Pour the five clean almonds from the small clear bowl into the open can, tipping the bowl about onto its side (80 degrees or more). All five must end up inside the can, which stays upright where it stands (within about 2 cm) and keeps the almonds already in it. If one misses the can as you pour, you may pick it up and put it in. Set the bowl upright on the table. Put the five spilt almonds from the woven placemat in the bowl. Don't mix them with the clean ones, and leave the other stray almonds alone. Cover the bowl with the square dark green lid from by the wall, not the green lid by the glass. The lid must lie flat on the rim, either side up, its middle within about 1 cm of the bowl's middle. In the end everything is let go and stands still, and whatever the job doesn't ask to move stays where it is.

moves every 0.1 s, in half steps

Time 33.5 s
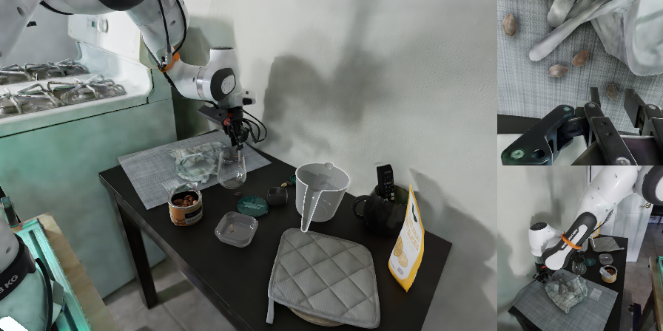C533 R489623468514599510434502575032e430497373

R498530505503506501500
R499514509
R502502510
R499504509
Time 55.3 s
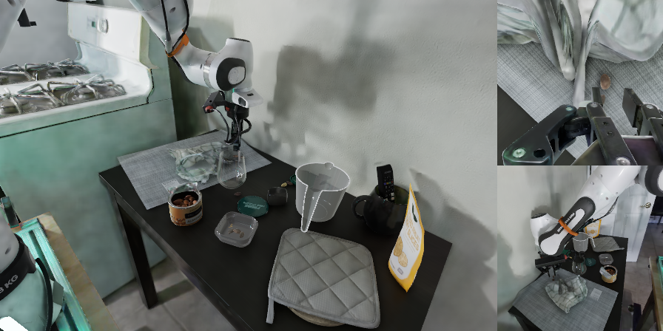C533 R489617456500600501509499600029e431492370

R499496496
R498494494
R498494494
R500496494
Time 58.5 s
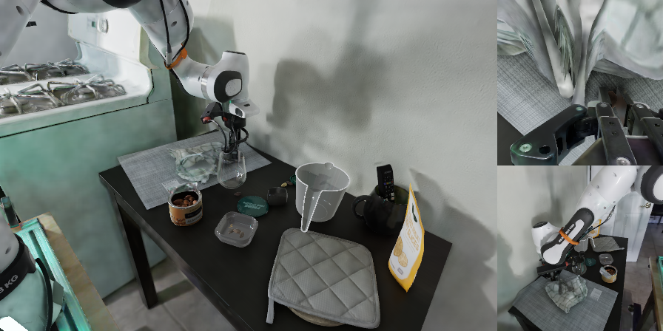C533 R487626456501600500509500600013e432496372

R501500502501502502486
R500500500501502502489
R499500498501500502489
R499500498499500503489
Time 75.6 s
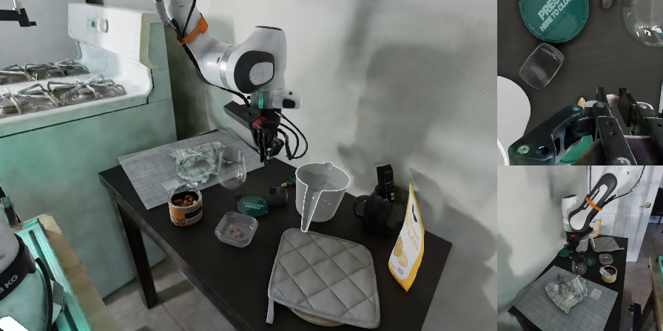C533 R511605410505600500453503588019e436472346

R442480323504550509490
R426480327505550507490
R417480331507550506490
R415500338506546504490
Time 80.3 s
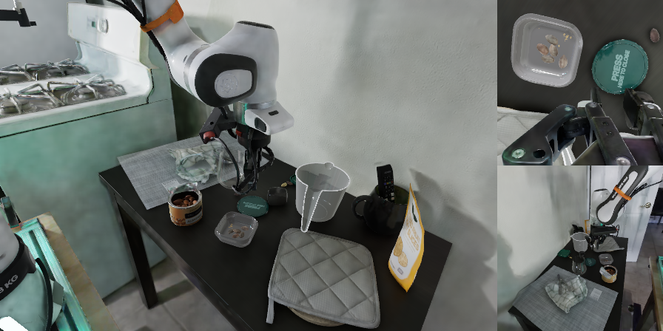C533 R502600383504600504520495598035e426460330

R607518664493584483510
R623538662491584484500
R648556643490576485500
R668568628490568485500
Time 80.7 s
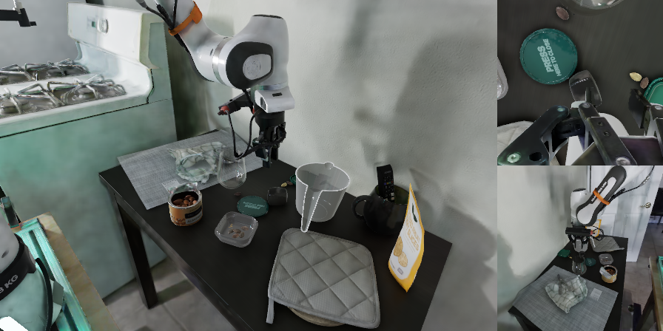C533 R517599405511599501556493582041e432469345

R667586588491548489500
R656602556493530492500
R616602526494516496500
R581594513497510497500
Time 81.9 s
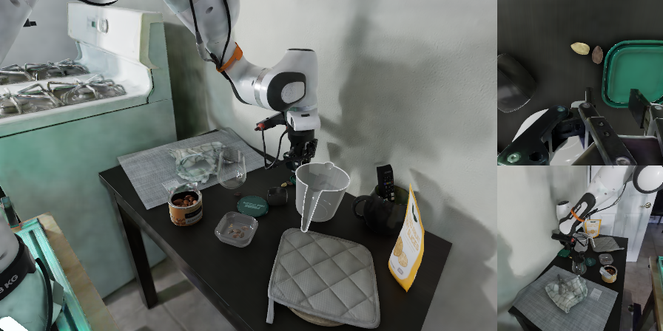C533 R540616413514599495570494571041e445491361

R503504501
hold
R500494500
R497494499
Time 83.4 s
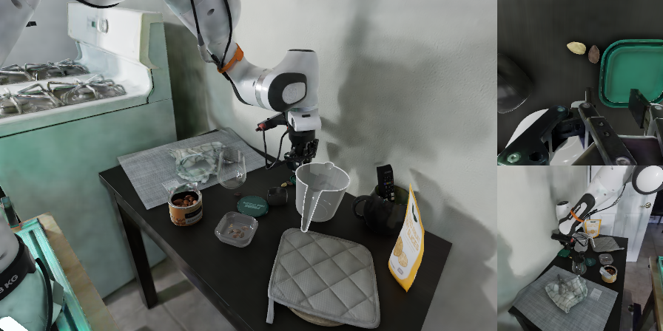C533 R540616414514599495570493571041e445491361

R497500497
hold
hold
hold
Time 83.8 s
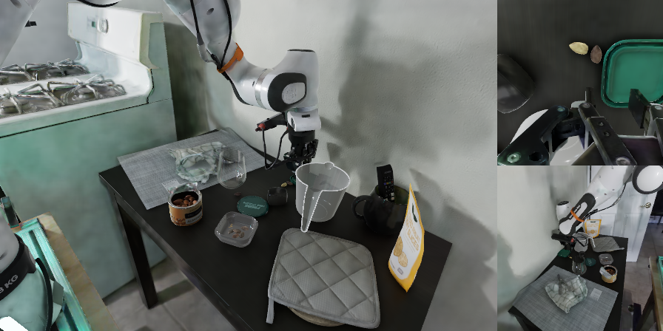C533 R540616414514599495570493571041e445491361

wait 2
R503514503
R509528505
R509548505
R510564504
R514564503
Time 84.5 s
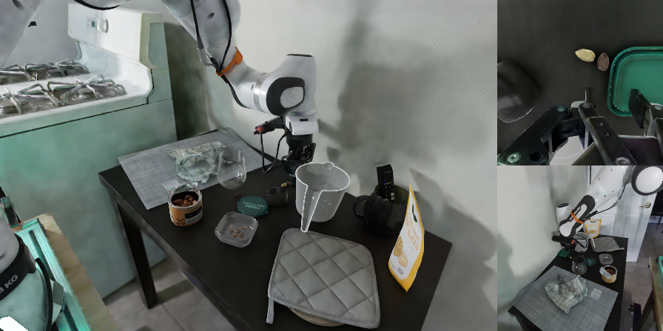C533 R538620413512599494570496571041e445492361

R520556507
R523540510504498494500
R527526513504498494500
R528518515504498494500
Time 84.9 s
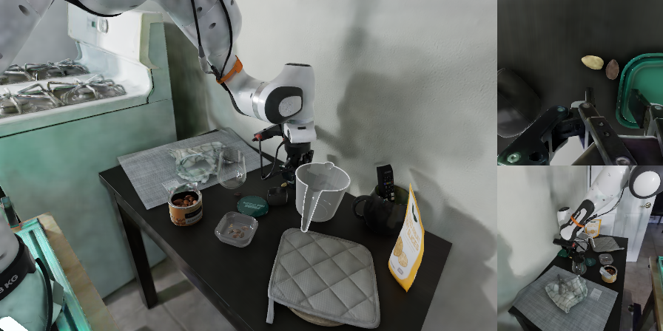C533 R537624412512599494570496571041e446495362

R528514515504498494500
R526514516504498494500
R525514514504498494500
R522514511
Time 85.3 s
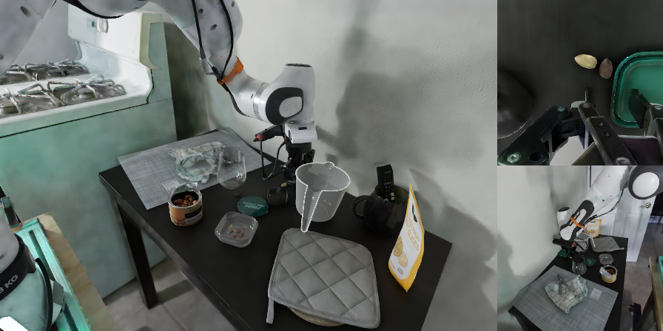C533 R539624413513599495570494571041e447495363

R516512507
R510508504
R503502503
hold
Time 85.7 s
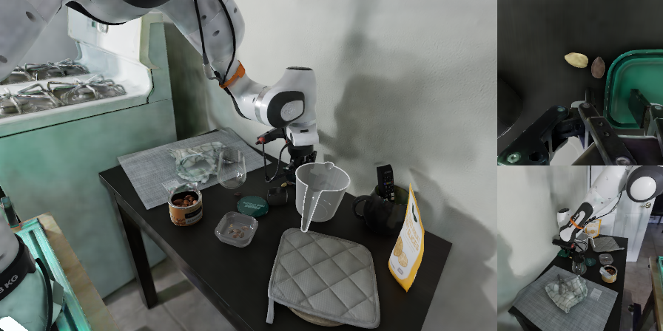C533 R541626414515599496570493571041e448497363

hold
hold
hold
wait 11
R497498499498500501460
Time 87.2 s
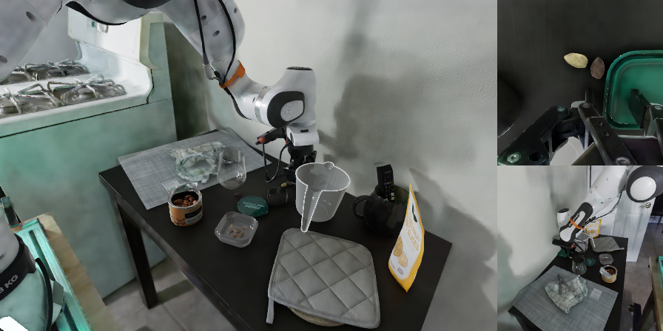C533 R541626414515599496569493572039e448497363

R497498499498500501460
R497500497498500501464
R497502497498500501474
R499502498500500500484
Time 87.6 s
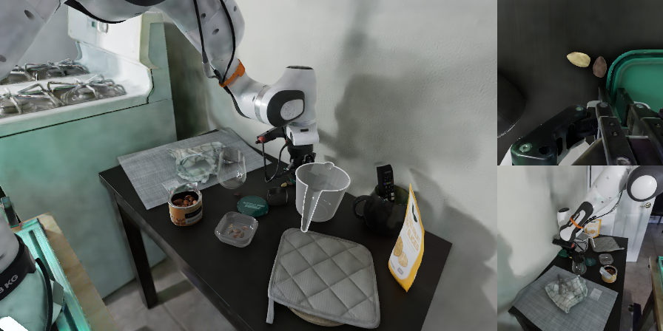C533 R541625414514599496570493571015e448497363

R501504502500500500486
R501504502499500498486
R501502502499500498486
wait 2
R503502501
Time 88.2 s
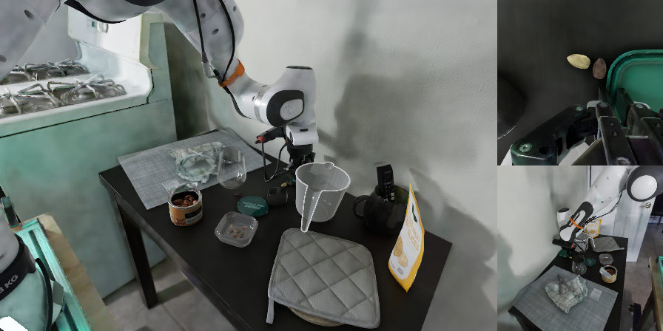C533 R540625414514599496569493572015e447497363

R504502499
R504502499
R504502499
R504502499
R504502499
R504502499
R504502499
R504502499
R504502499
R504504499
R502504499
R502502499
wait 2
R501496497
R499490498
R499480498
R497470499
R472438505
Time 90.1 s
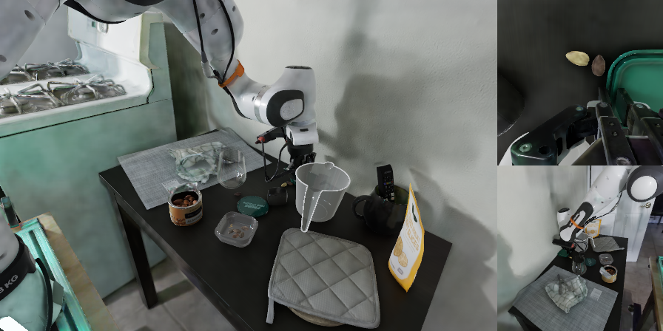C533 R541625414515599495570493571015e446496363

R446406511
R404372491501494502490
R366350468501490504490
R347350419500484506490
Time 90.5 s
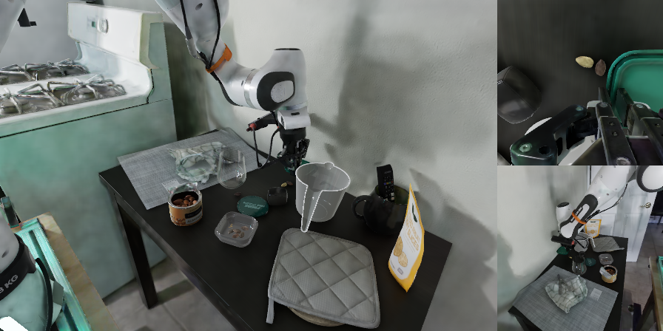C533 R533613414518598495567492573015e439486360

R340358381501480508490
R345376347503474507490
R354390330503468507490
R357402322506462509490
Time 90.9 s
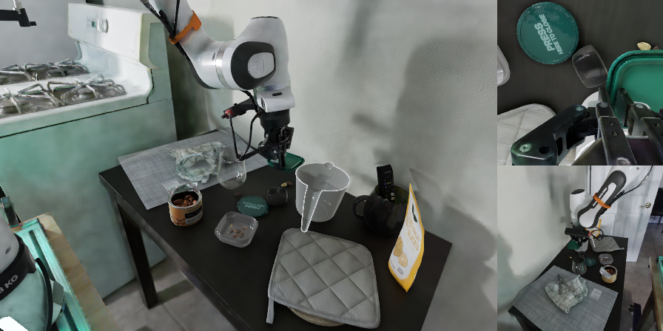C533 R518597395518598493561495579015e428467343

R360408324507460508490
R361426325509458507490
R362440329511456506490
R368492344511460506490
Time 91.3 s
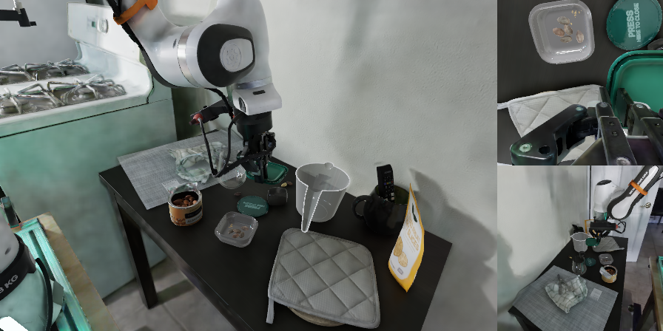C533 R504590368516598494547498588015e420455317

R379538359513464506490
R404582405512472504490
R431608441509480501490
R461594477504486500490
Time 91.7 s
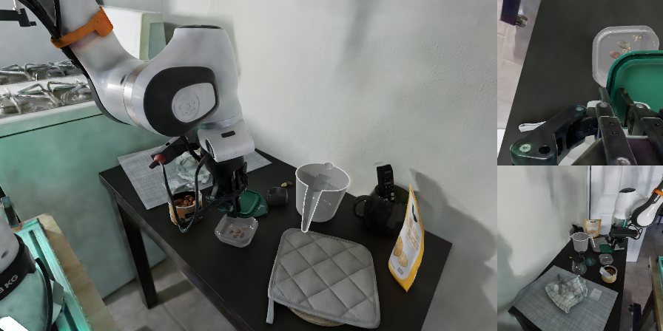C533 R490602353515599501539493592015e417454306

R485576491499488498490
R503546497497492499490
R507522501499492498490
R507504508500494500490
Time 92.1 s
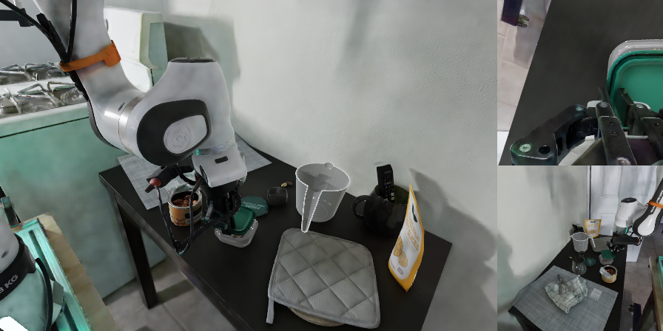C533 R488610351515599500537494593015e422456316

R508492510502494499490
R507488512502494499490
R504488511502494499490
R502490510502494499490
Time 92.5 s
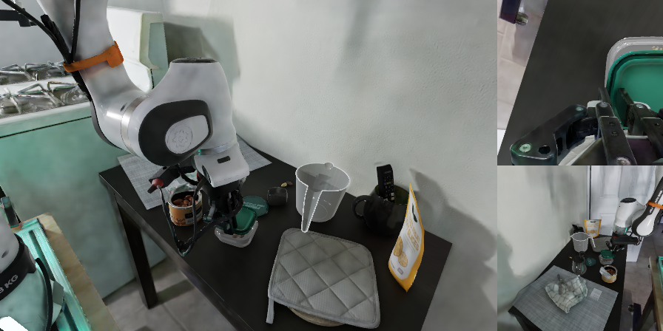C533 R489610351515599500536494593015e423456317

R499492507
R498494505
R497494503
R496496501
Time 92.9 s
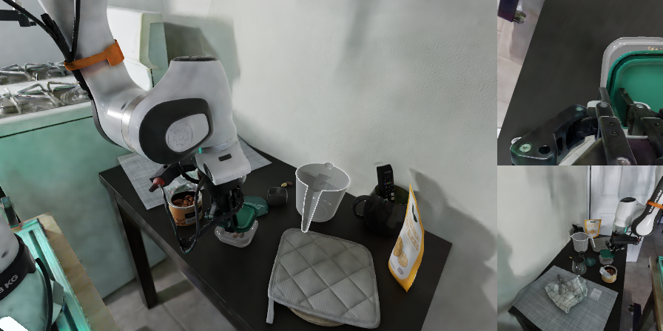C533 R490610352516599501534494594015e422456316

R496496500
R495498498
R494500496
R494502496
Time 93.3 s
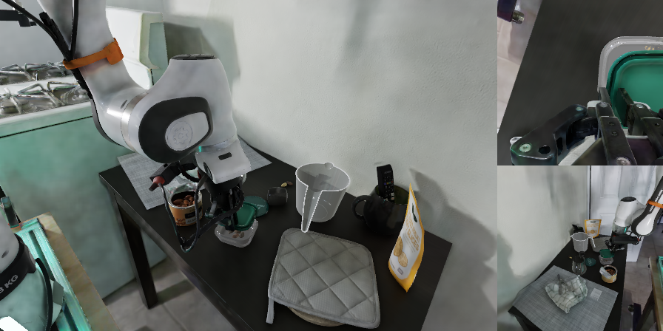C533 R490609353516599502534493594015e422456316

R496502495
R498502494
R499500496
hold
hold
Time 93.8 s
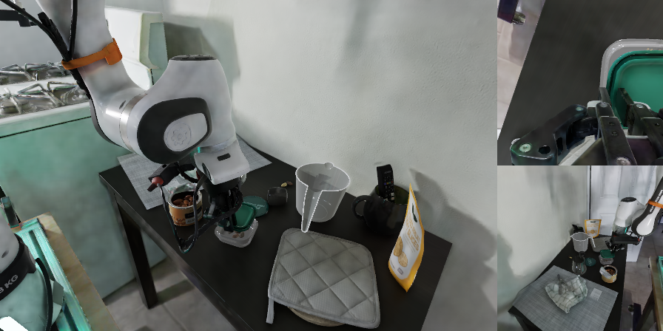C533 R489609352516599501534493594015e422456316

hold
R502516499
R503534501
R505542502500502500490
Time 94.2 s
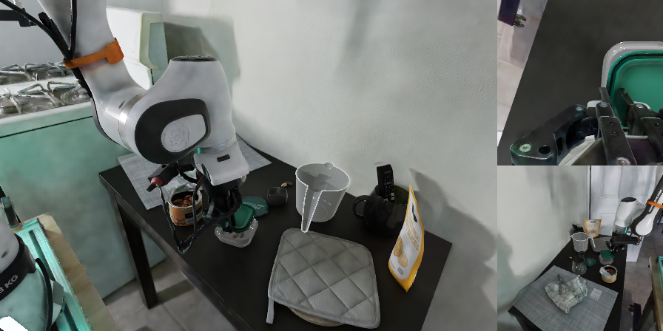C533 R488610352514599502535493593015e422456317

R508550503
R513542501
R514532498
R519522499
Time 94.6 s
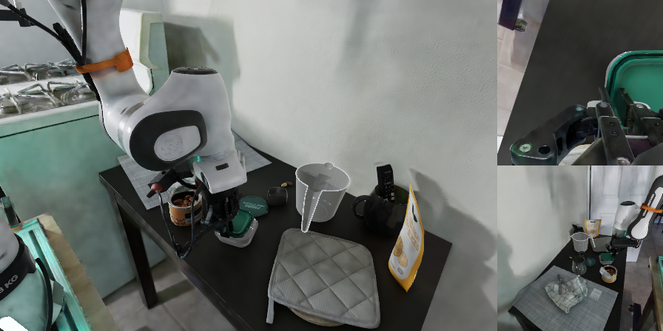C533 R487614352513599501536494593015e425457322

R520514501
R520510503
R519510503
R516512502
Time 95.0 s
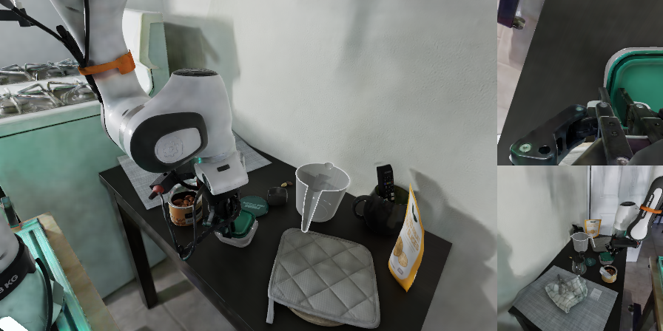C533 R489615353514599502536493593015e425458323

R511510500
R506508500
R503502501
hold
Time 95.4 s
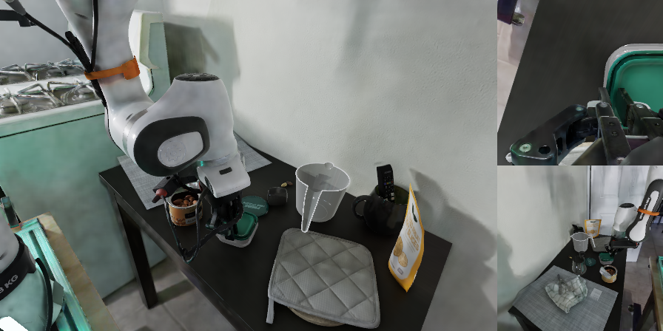C533 R490616352515599501535494593015e427459325

R498496501
R498496501
R496496501
R496496501
R496496501
R496496501
R496496501
R496496501
R496496501
R496498500
R496498500
R495500498
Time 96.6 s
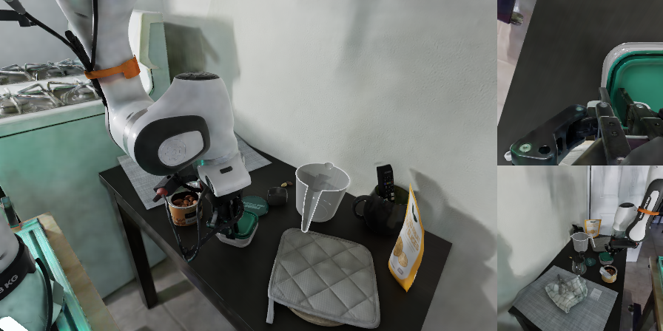C533 R490616353516599501535493593015e427459325

R495500498
R497500497
R497500499498500501518
R499500498498500501518
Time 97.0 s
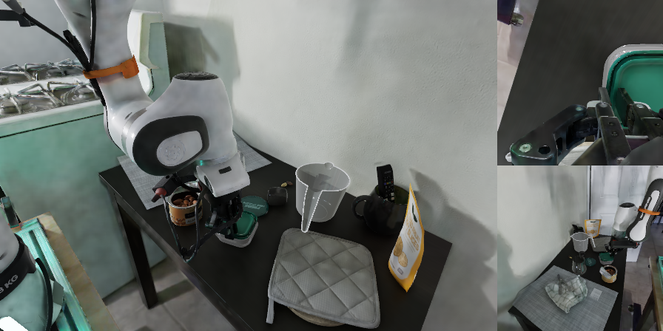C533 R490616353516599501535493593020e427459325

R500500500498500501517
R500500500498500501507
hold
hold
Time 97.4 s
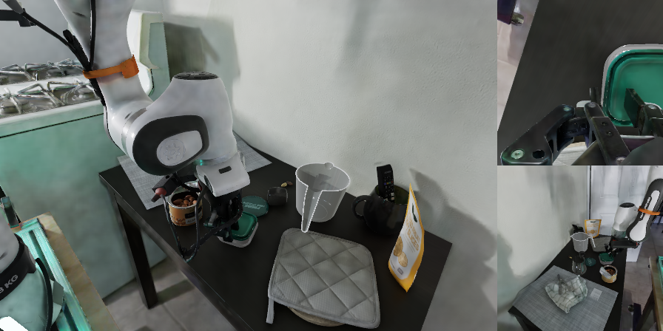C533 R489616353516599501535493593032e426459325

hold
hold
hold
hold
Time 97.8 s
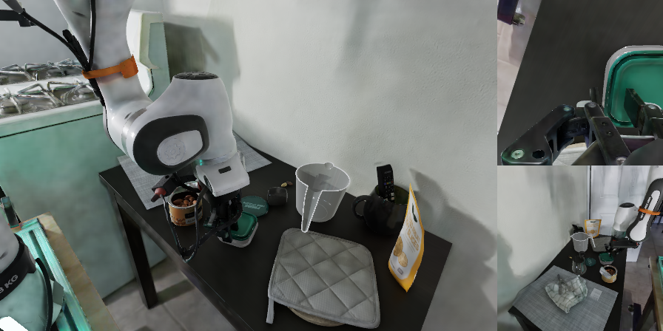C533 R489616353515599501535494594032e426458325

hold
R503480501
R503458501
R497424499502500499513
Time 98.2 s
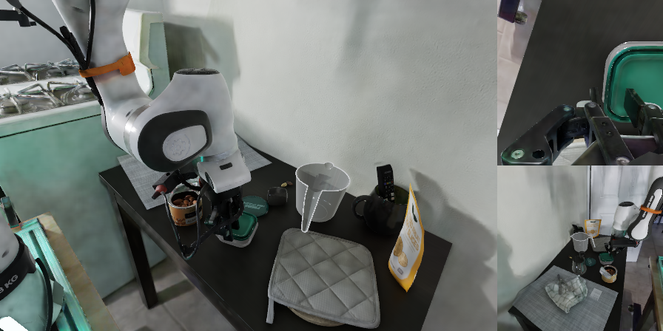C533 R490614352515599499535495594034e424457321

R492394497504502500513
R484386493507502501528
R480384493507502501519
R475392493509500501536
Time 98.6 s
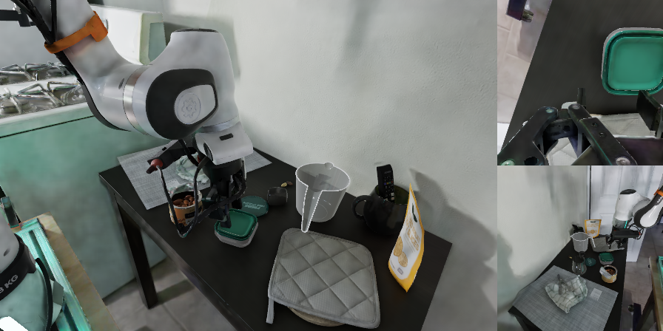C533 R490599351515599498536496593061e416454301

R472400490506500500526
R473420492506500500523
R474438495506500498513
R480464499
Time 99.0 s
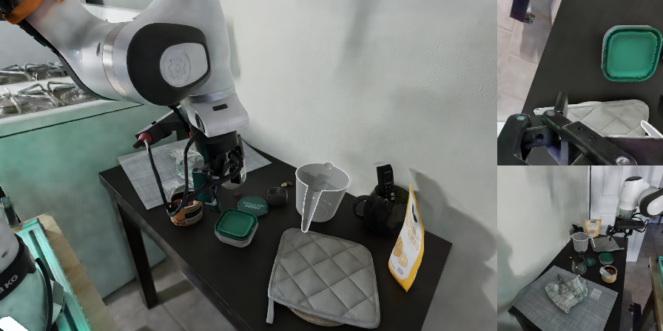C533 R488587349515599500536495593089e407455285

R485482500
R490494502
R492500501
R494502502
